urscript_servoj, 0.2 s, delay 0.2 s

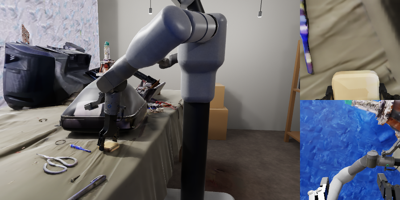R joints -58 58 38 -125 121 43 39, 294 -181 372, 42 89 16, 30 3 -95, 72. L joints -74 68 105 -107 -103 49 25, 356 291 19, 16 -7 -98, -42 -91 0, 65. Camera 102 1006 359, 12 -97 -21, -99 -12 0
servoj([-1.0126, 1.0204, 0.6555, -2.1783, 2.1155, 0.7518, 0.6867]) # right
rq_move(3) # right
servoj([-1.2963, 1.1925, 1.8384, -1.8628, -1.7988, 0.8637, 0.4427]) # left
rq_move(26) # left

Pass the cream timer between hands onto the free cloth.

rq_move(0) # right
servoj([-1.2955, 1.1911, 1.8418, -1.8605, -1.7970, 0.8620, 0.4397]) # left
rq_move(0) # left
